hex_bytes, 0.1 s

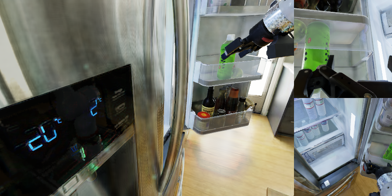R 328 126 638, -30 66 69, -92 -2 -38, 88. Camera 581, -1 42 91, 100 3 0

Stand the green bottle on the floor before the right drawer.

7987077968257C782B001
